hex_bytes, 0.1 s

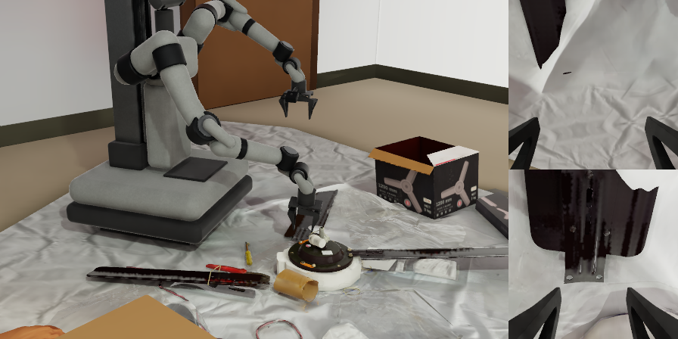R 157 835 1739, -6 100 5, 98 7 -21, 55. L 167 588 2212, 0 100 0, -94 0 35, 89. Camera 896, 0 34 94, 100 0 0

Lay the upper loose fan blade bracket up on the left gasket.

7EB805808800800800630800800800800800800029
